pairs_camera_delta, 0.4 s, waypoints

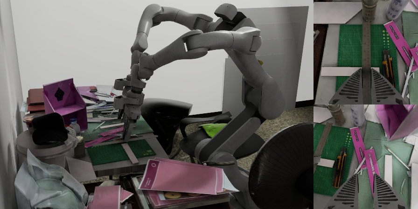R -187 73 1977, -30 94 17, -49 -31 82, 44. L -152 163 1810, -23 94 26, -34 -32 88, 24. Camera 836, 0 -94 -34

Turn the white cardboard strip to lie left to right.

R: position x=-2 y=-1 z=+0 rotation rx=-0.4 ry=+0.9 rz=+0.3 grip=+1 | L: position x=-1 y=+1 z=+3 rotation rx=-0.2 ry=-0.5 rz=-0.2 grip=-7
